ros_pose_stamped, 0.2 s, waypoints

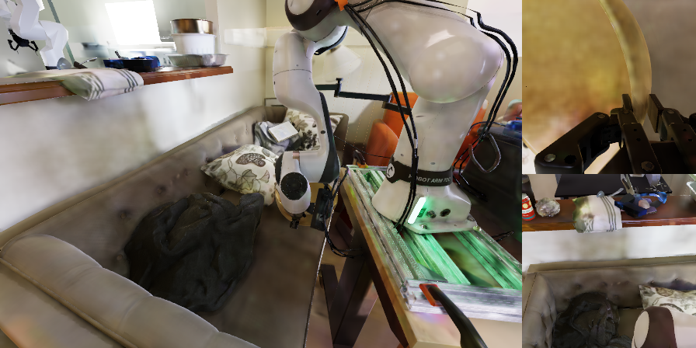R 245 -176 121, -13 -60 -79, 21 76 -61, 22. Camera 319 483 681, 10 -86 -50, -99 -12 0
pose: {position: {x: 0.2446, y: -0.1758, z: 0.1206}, orientation: {x: -0.120, y: -0.939, z: 0.321, w: 0.028}}
gripper: {position: 0.0216}

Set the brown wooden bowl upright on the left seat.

pose: {position: {x: 0.2453, y: -0.1756, z: 0.1229}, orientation: {x: -0.120, y: -0.939, z: 0.320, w: 0.028}}
gripper: {position: 0.0002}
